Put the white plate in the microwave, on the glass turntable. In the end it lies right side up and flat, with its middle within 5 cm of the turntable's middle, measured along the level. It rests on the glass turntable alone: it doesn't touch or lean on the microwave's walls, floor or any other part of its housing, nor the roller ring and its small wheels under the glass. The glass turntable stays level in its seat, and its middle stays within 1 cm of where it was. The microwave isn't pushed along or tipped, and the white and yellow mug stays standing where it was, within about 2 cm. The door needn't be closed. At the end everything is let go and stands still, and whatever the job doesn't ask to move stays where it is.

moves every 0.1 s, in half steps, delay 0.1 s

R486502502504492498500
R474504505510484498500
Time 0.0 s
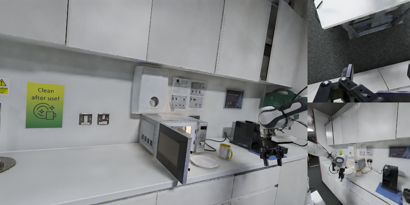C505 R684598487513596475403508477088e699488395

R451506509517472494494
R440508512523464494494
R431508512529456491491
R428506511532454492500
R429504509532452492492
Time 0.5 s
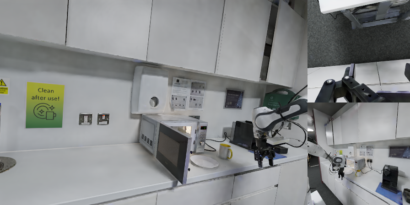C505 R674601489520597487409514461079e698488394

R429502509532454494500
R430502510534454493492
R430502510534454493495
R430502510534454493492
R428502511532456494500
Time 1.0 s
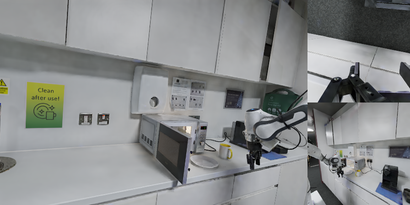C505 R659603492525596511425527440068e697489391

R426502512532456494493
R426502512532456494500
R424502511532456492492
R422504512532456492500
R420506513530456493493
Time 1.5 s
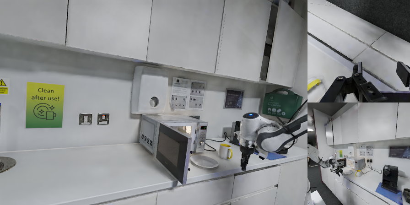C505 R645604494523590536446543428058e695489389

R419510515530456493500
R420512517528456494493
R421512519528456494495
R419514520526456495492
R417512521526456495500
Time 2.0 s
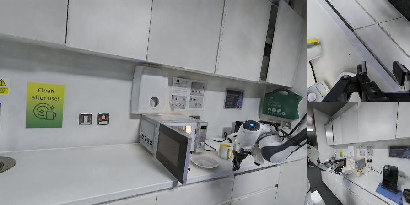C505 R630605496514580558471560425047e691489391

R413510522527456496493
R410508524527456496500
R410508524525458497492
R416508523521462497500
R426506521517468499500
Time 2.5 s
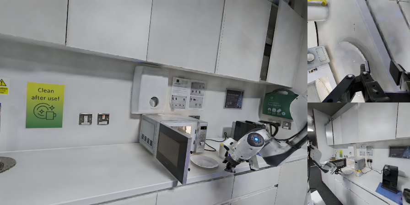C505 R617607498499567574495574433037e686489397

R437504520513474499500
R447502520511480499500
R456500518511484499500
R462498518511486499500
R466496518511488499500
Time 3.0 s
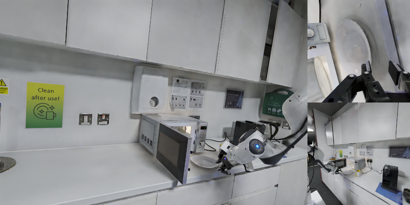C505 R608608499489563577507578438035e683489403

R468496517509488500500
R468496517509490500500
R472496515509492500500
R477496513507494501500
R481496511505496502500
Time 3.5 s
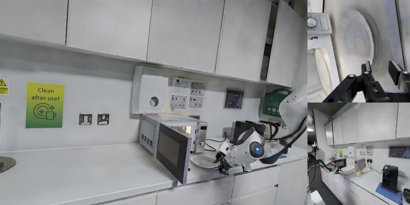C505 R604609500484559579512580442035e681490406

R485494511
R487492510
R487492510
R487492510
R491494509
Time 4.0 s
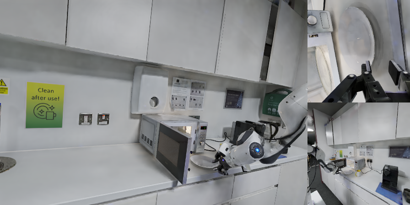C505 R603608500483558579513581443035e681490406

R494498507
R497500503
hold
hold
hold
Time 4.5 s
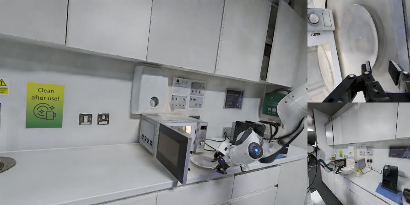C505 R602608501482557580512582444035e680490407

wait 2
R510510511
R515522524
R519532535
R518540544
R509540549
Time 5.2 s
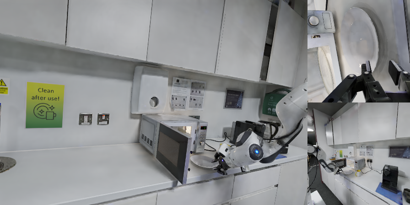C505 R604610504482557581513582445035e680490410

R500536553
R496526539
R493518536
R493512532
R492508530
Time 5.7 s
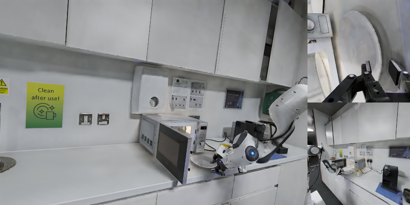C505 R604615512482557580512582444035e678492419

R496508528
R497508526
R498508521
R500510520
R500510520
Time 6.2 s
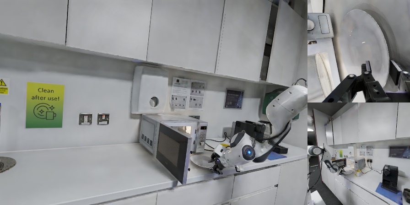C505 R603615516482557580511582444035e677493423

R500510520
R500508515
R501508511
R503508505
R504508505
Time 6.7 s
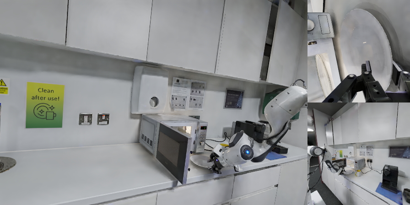C505 R602616518482557580511582444035e677494425

R504508505
R504508505
R503508503
R503508501
R502508499
R501508497
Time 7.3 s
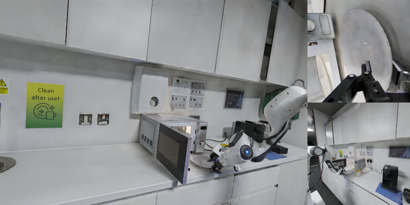C505 R603616519482557580512582445035e677494425

R502508495
R502508495
R502508495497500499465
R502508495497500499465
R500506496497500499468
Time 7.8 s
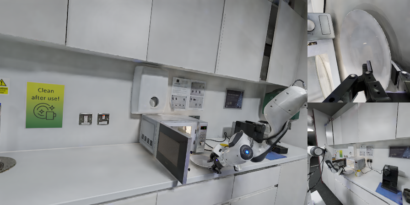C505 R603616519483557580512582444027e677495425

R498498496500500500478
R497490497501500502487
R496486500
R497488499
R499488498
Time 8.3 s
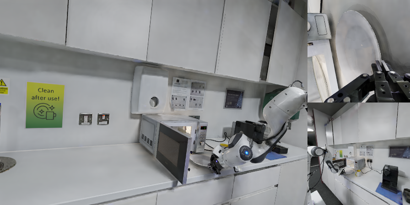C505 R603618519483558580513582444004e676495426

R501490497
R500490496
R502494495
R503496497
R501486493
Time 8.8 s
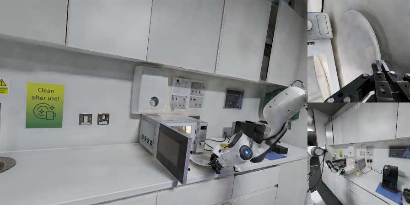C505 R603617519482557580513582444003e676495426

R502478490
R500464487
R502450486
R502448486
R505448487
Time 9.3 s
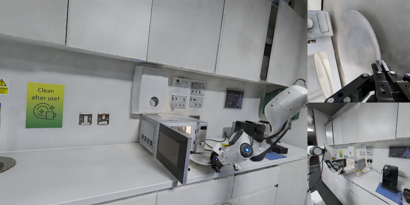C505 R601614517481559579511581442003e677494423

R507462492
R509476496
R511486499
R511492499
R510494502
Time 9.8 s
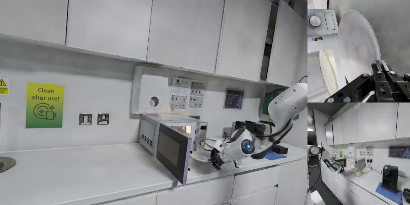C505 R601609516481558579511581443003e678492419

R508494503
R508492503
R506494504
R506494504
R506498504
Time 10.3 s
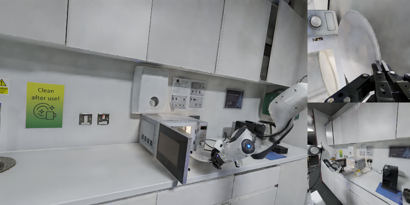C505 R601609515482558579512582443003e679492418

R504500505
R503500503
hold
hold
hold
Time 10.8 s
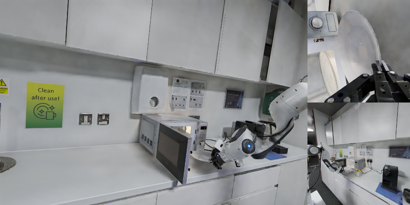C505 R602609516482558580512582444003e679492418

hold
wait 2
R475492498500496500497
R453482498502494499497
R424470502502490499497
R401462510503488501497
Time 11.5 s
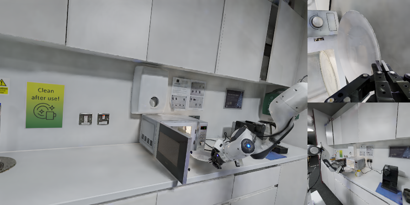C505 R601608515482558580513582444003e679492418

R391462517503486501497
R389472532501486502497
R390484542498486501497
R389492551496488502497
R408504545496490500497
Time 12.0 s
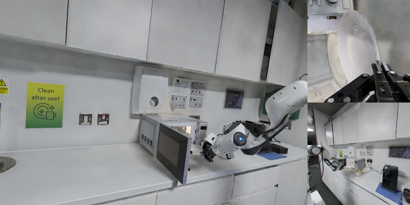C505 R586599518477555580517583448003e676493420

R410508553496490500497
R409510560496490500497
R402508569496490502497
R415510559495492503497
R417516565495492503497
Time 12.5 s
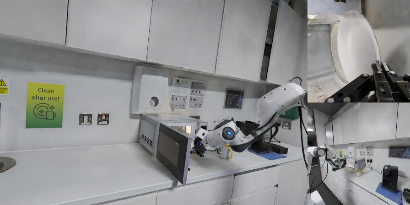C505 R574596526474555579520583448003e673497429

R419520573495492503497
R412518582495492503497
R424520570495492503497
R425524576495492503497
R425528581495492503497
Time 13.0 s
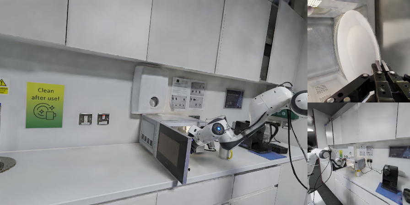C505 R564595537473556578522583448003e669503439

R420528590495492503497
R431528576495492503497
R431530580495492503497
R430532583495492503497
R429532586495492504497
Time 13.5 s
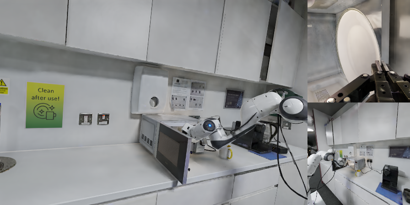C505 R557596549473558577523582447003e665512448

R436532576497492503497
R442536569495492504497
R446536560495492503497
R450534554495494503497
R454530548495494503497
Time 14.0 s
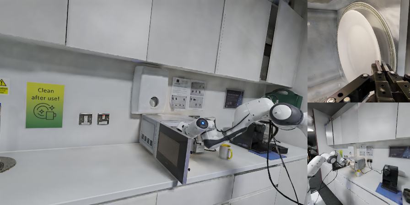C505 R551598559472560575524580445003e661521455

R457528540497494503497
R462528533497494503497
R465528529497496503497
R467528529496496502497
R467528529495496503497
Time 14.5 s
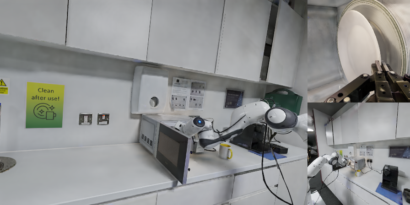C505 R548599564472561574525579444003e659526458

R469528528
R473528523
R479526521
R482526517
R484524514
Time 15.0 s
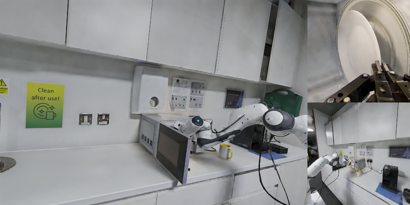C505 R546599566471563572526578443003e658529460

R484524512
R485524511
R485522509
R488514508
R492506506
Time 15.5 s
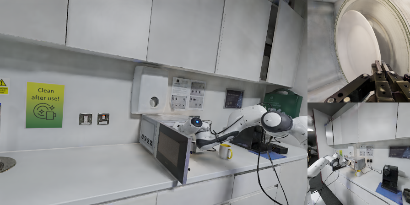C505 R545602567471563572526578442003e657532461

R496504502
R499504498
R503504497
R503504497
R503504497
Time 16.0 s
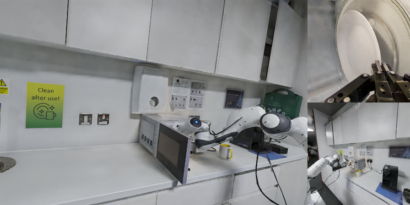C505 R543602569470562572525578443003e656534462

R503504497
R503504497
R503504497
R503504497
R503504497
R502504495
R502504495
R503504497
R503504497
R503504497
R503502497
R503502497500500500527
R503502497500500500527
R503502497500500500525
R502490504503502501515
R503486507503502501506
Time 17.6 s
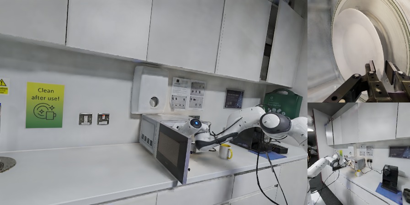C505 R543604567469563571526577442027e656534462

R503492507
R503492505
R503492505
R502492504
R499492503
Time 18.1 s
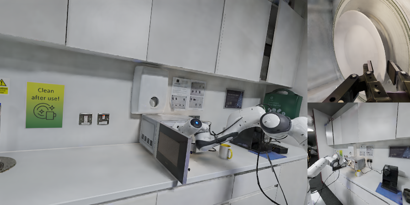C505 R544603568470563572526578443030e656533462

R498496501
hold
R507494481
R515488465
R526484437
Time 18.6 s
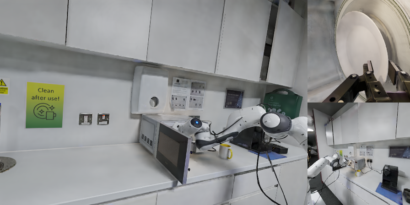C505 R544602568470562572525578443030e657532461

R537480417
R539482418
R547484412
R553488405
R555490400
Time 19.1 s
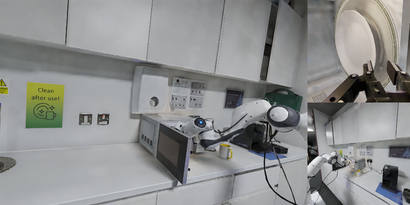C505 R547598557469561573524579444030e659522455

R547494416
R545492422
R541492431
R534494436
R529496443
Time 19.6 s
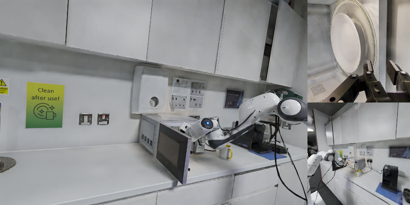C505 R553597544470562573524579443030e663512447

R525496449
R520496458
R514498467
R511498471
R509498472
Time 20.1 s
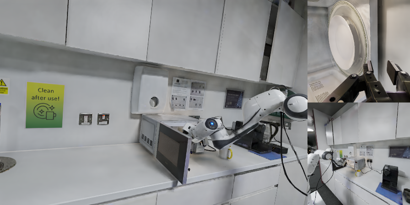C505 R556596538471562573524579443030e665507442

R509498472
R508498470
R508498474
R505498478
R501498484
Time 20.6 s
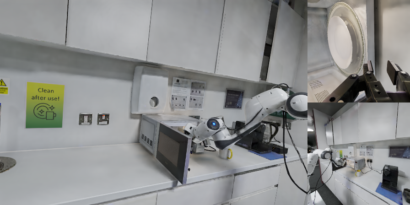C505 R558595535471562573524578443030e666505440

R500500487
R499500487
R499502487
R498500490
R499498494
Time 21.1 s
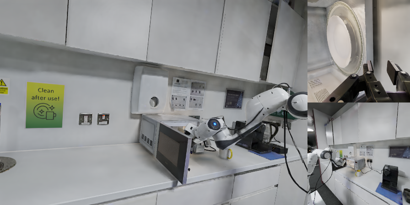C505 R558595534470562572525578443030e667504440

R498498496
hold
hold
hold
hold
hold
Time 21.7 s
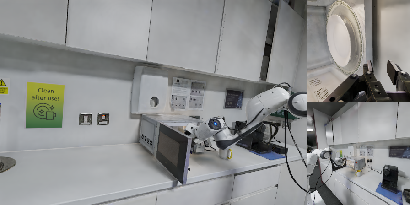C505 R558595533470562572525578443030e667504439

hold
hold
hold
hold
hold
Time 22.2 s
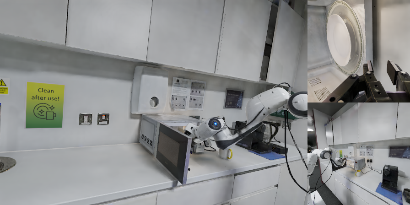C505 R558595533470562572525578443030e667504439

hold
hold
hold
hold
hold
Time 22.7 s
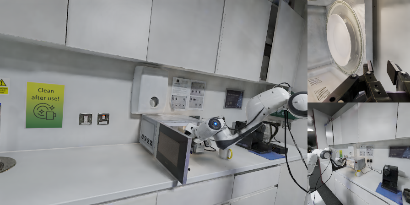C505 R558595533470562572525578443030e667504439

hold
hold
hold
hold
hold
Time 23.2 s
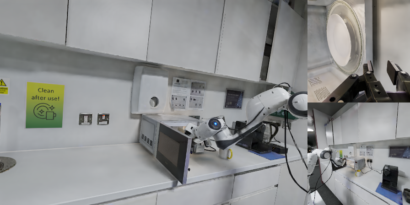C505 R558595533470562572525578443030e667504439

done
